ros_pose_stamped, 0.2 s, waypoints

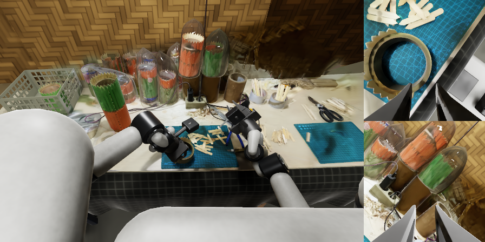R 558 -125 209, 93 36 9, 20 -69 70, 22. L 435 56 88, 27 -38 -89, -80 -60 1, 27. Base. Camera 61 59 630, 70 -1 -71, 0 -100 1
right_pose: {position: {x: 0.5582, y: -0.1253, z: 0.2086}, orientation: {x: 0.570, y: 0.365, z: 0.722, w: 0.149}}
right_gripper: {position: 0.0223}
left_pose: {position: {x: 0.4351, y: 0.0562, z: 0.0885}, orientation: {x: 0.869, y: -0.435, z: 0.209, w: 0.111}}
left_gripper: {position: 0.0272}
base: {forward: 0.0000, left: 0.0000, turn_left: 0.000}

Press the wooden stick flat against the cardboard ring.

right_pose: {position: {x: 0.5584, y: -0.1254, z: 0.2083}, orientation: {x: 0.570, y: 0.364, z: 0.721, w: 0.149}}
right_gripper: {position: 0.0236}
left_pose: {position: {x: 0.4249, y: 0.0608, z: 0.0835}, orientation: {x: 0.871, y: -0.435, z: 0.200, w: 0.115}}
left_gripper: {position: 0.0278}
